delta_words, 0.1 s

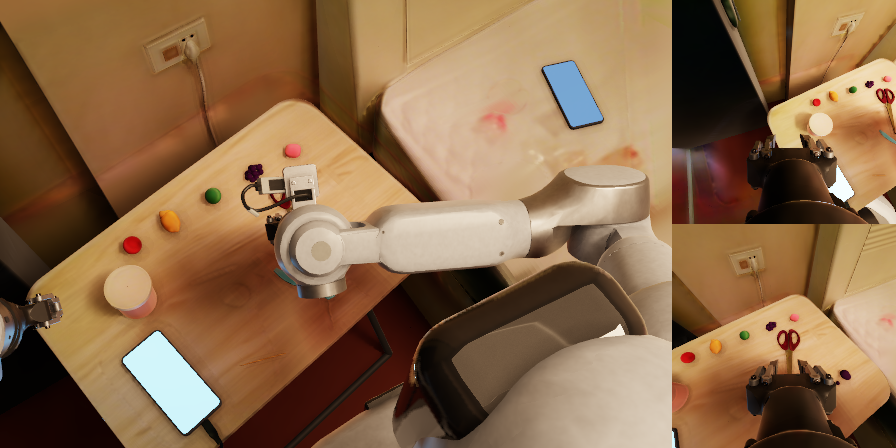R -66 990 496, -13 83 55, 98 2 21, 40. L -398 895 306, -13 91 40, 95 0 30, 49. Camera 1187, 0 90 44, 100 0 0

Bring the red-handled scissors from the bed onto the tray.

R right 5 up 19 near 13 tipaway 1 ccw 1 open 1 L right 0 open 1
